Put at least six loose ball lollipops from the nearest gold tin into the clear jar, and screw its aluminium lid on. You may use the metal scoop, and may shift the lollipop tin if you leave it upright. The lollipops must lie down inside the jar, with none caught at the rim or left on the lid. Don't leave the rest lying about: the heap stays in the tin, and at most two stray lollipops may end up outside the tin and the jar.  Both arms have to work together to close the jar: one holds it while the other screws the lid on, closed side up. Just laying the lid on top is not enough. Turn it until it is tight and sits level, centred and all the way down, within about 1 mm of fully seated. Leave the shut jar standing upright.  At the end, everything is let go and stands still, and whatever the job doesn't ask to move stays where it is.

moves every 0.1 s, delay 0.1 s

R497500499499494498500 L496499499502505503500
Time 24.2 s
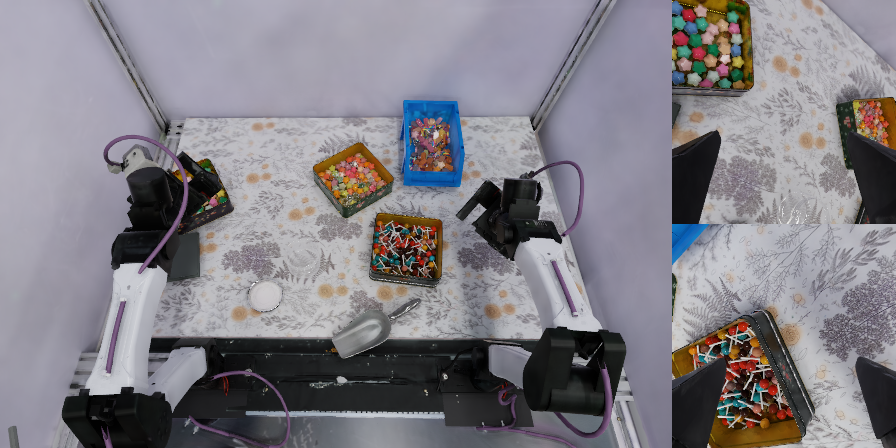C560 R581709370506576564577538448099 L423676375487545589580451536098

R495501498497489496500 L492498499505510505500
R489501496494477491488 L486498498509518509500
R485500495492466486488 L483493499513524512500
R480496496491458483483 L485487500517530515500
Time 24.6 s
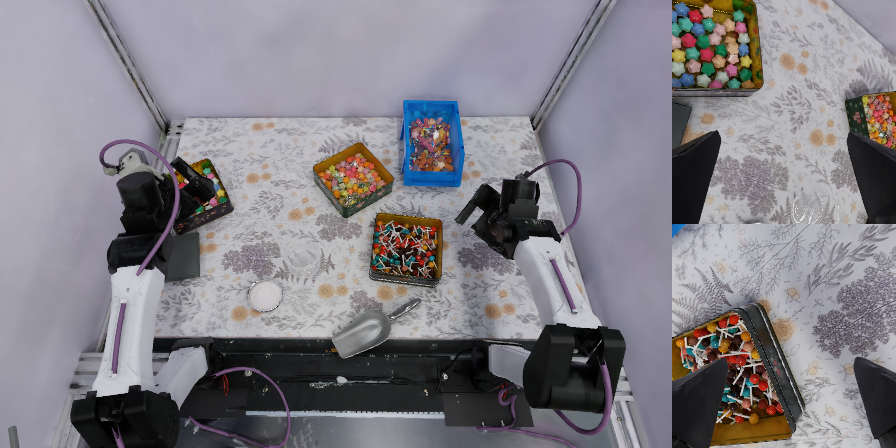C560 R579713368502581559585530456088 L417679374492544589584454530098

R478490498492453482491 L490482502519534516500
R479490498492451482485 L494482502520537517500
R480492495491450481491 L496483502520537517500
R481494493490449481486 L499486502517534516500
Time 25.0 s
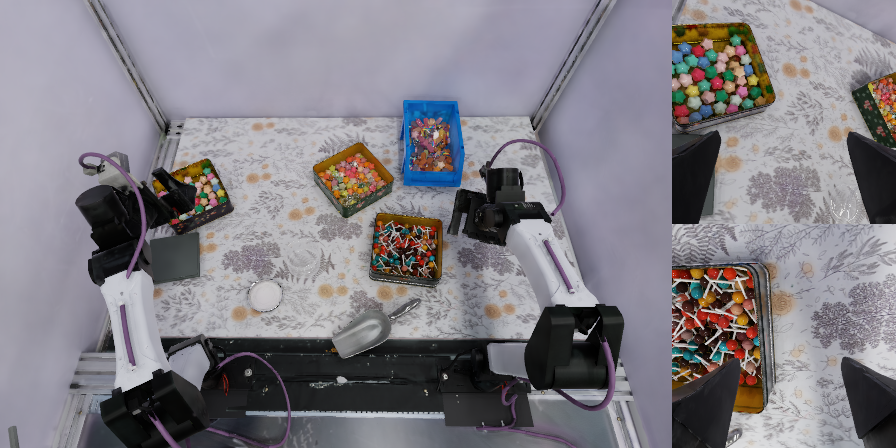C560 R573712367493586551598515490074 L410677373507533594592461507098

R481494492490449481491 L502489501515529514500
R482494492490449482485 L507490500512522510500
R483494491490450482491 L508489500510515507500
R483494491490450482486 L507490500507510505500
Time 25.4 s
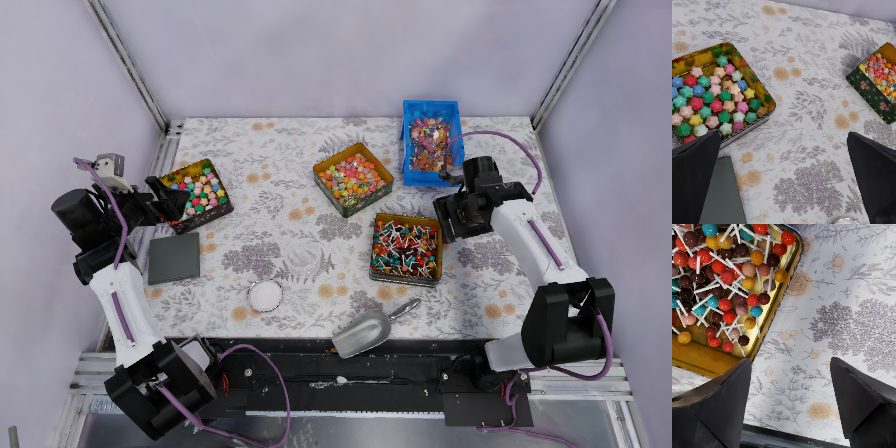C560 R566713365487593533591498541055 L409676374526525593594471482098

R484494491489451481491 L504492500505507504500
R486494492490452481486 L502495500504504503500
R489494492490454481492 L501495501503503502500
R493494493491459483489 L500495501503502501500
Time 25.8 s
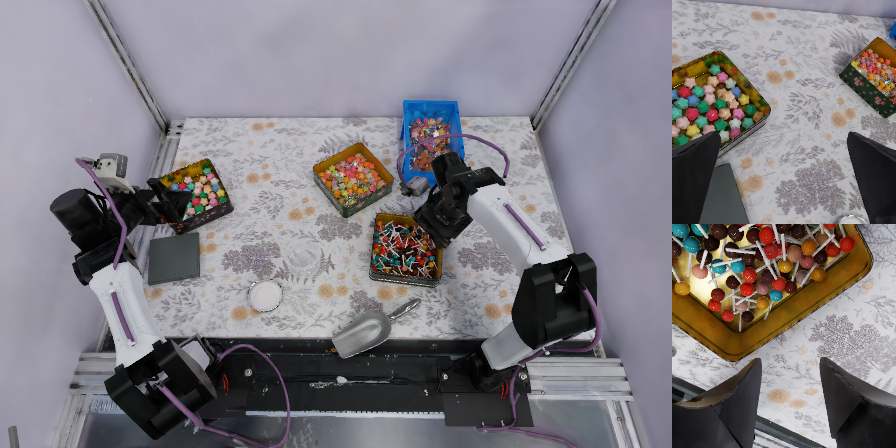C560 R559714363490598517562493578040 L410675374530523593594473477098

R496493494492464484494 L499497501
R499500496494473487494 L499498501
R501508498496479490500
R502516499498486493500
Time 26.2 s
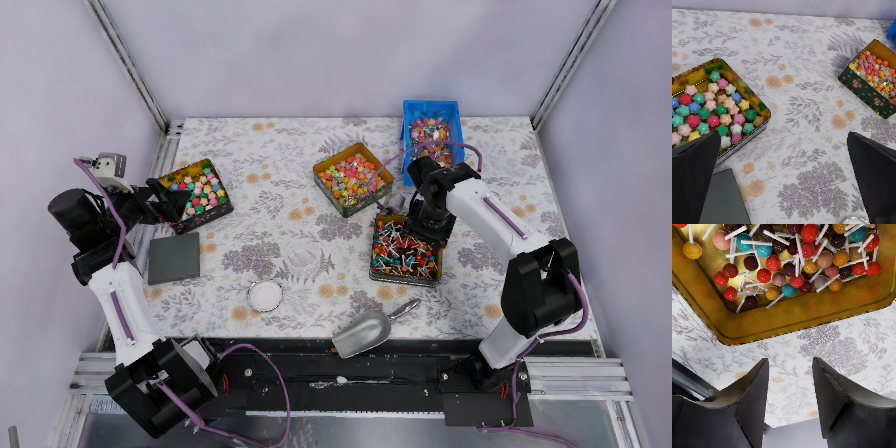C560 R556715361497600509536493593033 L410674374531521593593475475098

R504523500499492495500
R504520499499495496500
R502513502500497498500
R501504505501497499500
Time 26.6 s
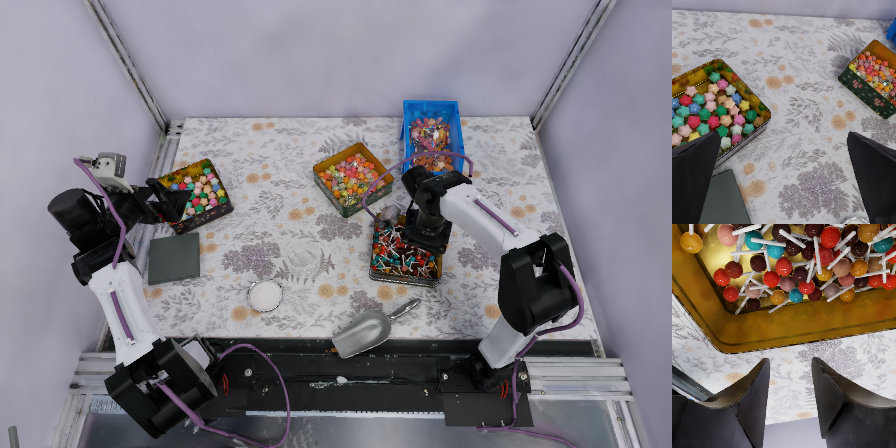C560 R557721360500600506530494595033 L410674374531521593593475475098

R501501504
R502501501
R502501500
R502501500
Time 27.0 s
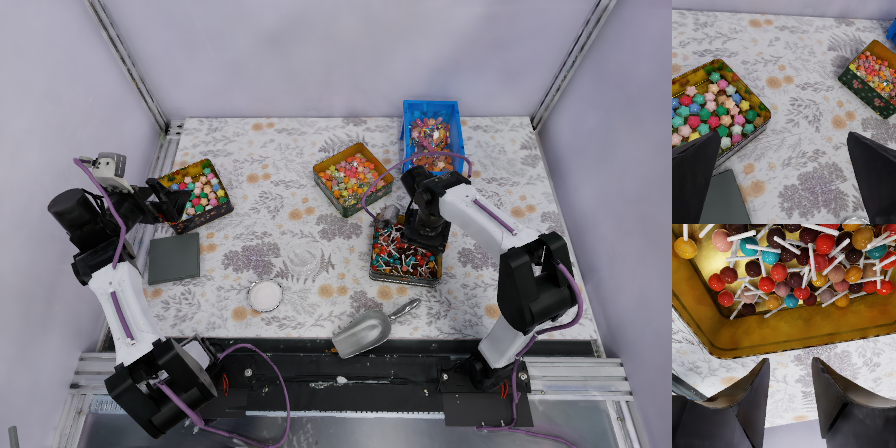C560 R556721361500600507529493596033 L410674374531521593593475475098

hold
hold
hold
hold
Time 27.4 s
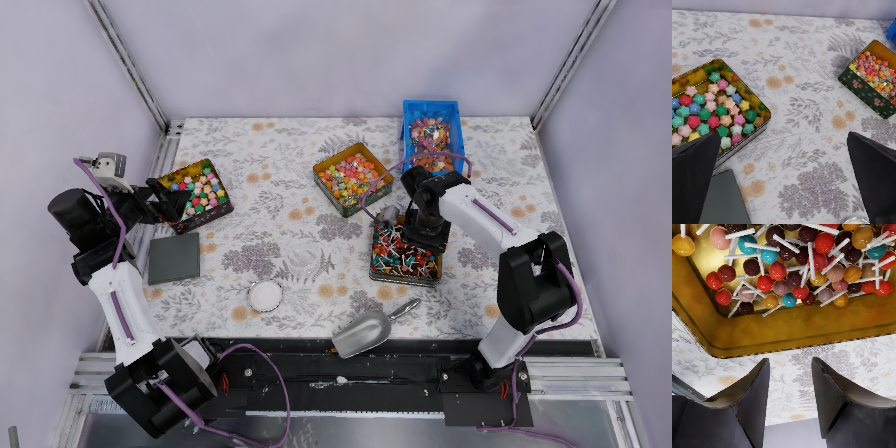C560 R557721361500600507528493596033 L410674374531521593593475475098

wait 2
R499511500
R498522501
R499529501
R499530503
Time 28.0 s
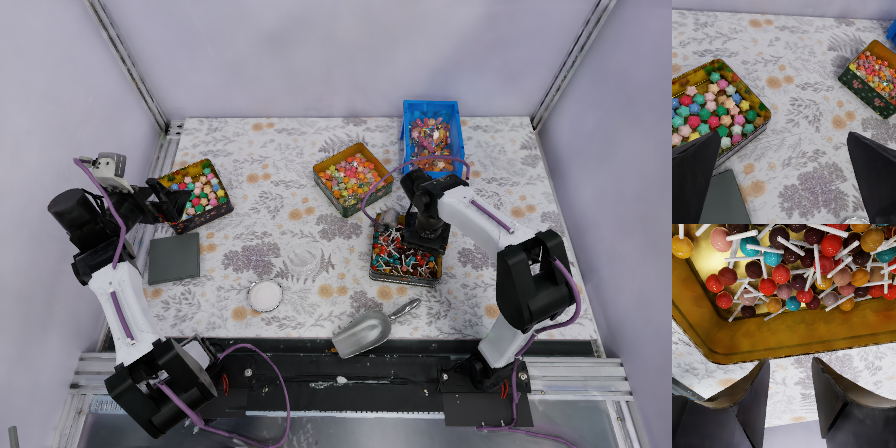C560 R557726360502600504528495596033 L410674374531521593593475475098

R498518505503501501500
R497508507503501502500
R497500507503501501500
R497499506503501501500
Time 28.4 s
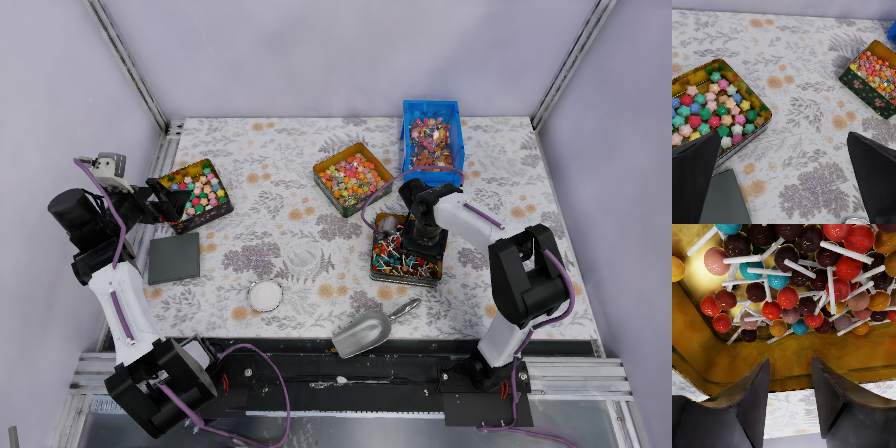C560 R557731360502600505528495596033 L410674374530521593593475475098

R497498504
R498498504
R498498502
R499498502
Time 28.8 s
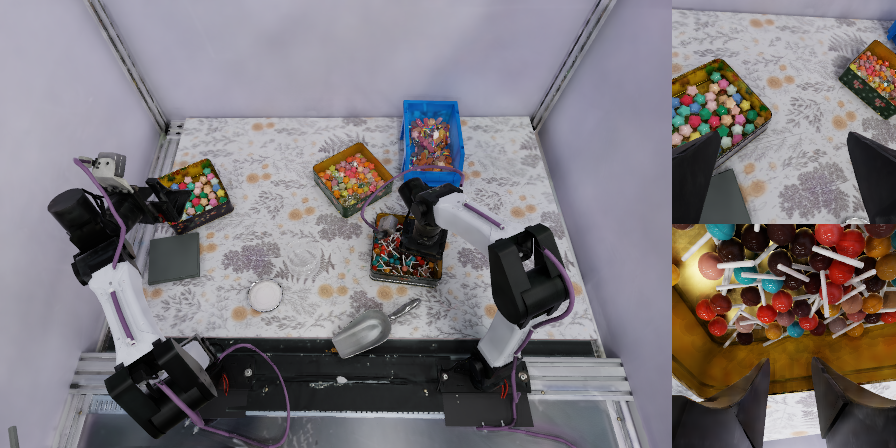C560 R557731361501600506528494596033 L410674374530521593593475475098

R499498501
R499498501
hold
hold
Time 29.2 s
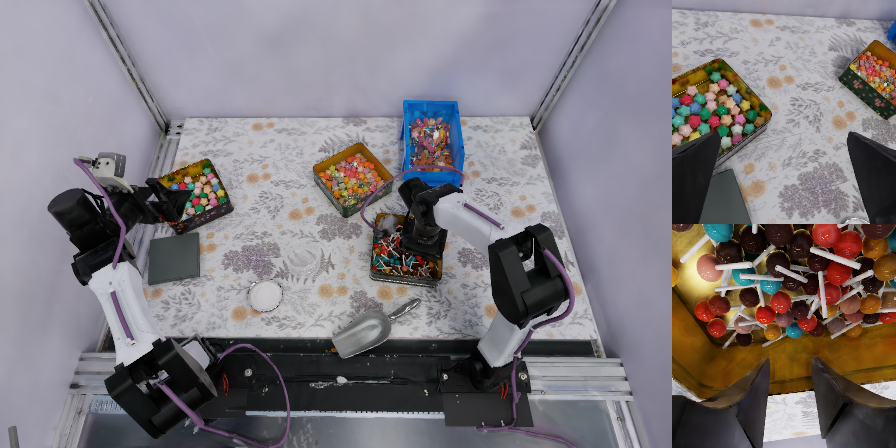C560 R557731361501600506528493596033 L410674374530521593593475475098

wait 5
R500506500498500499500
R501513499496500498500
R501519498494500498500
R501524497493500497500
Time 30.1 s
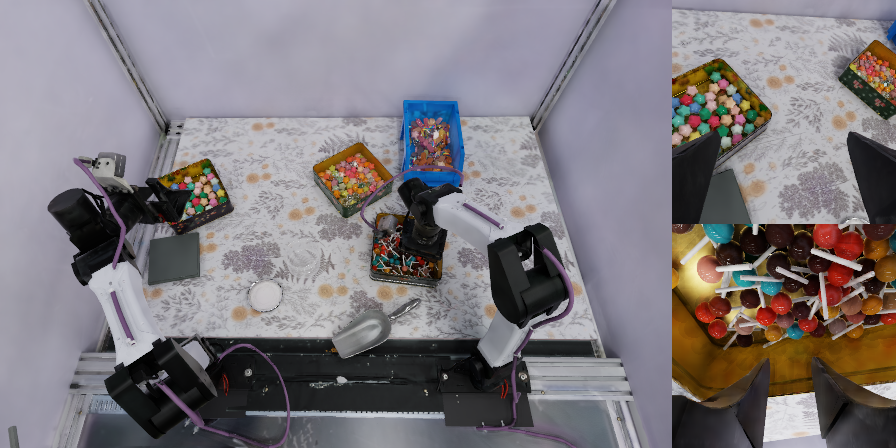C560 R557732361502600505528494596033 L410674374530521593593475475098

R501525497493500497500
R501523498493500497500
R501517498495500498500
R501511498496500499500
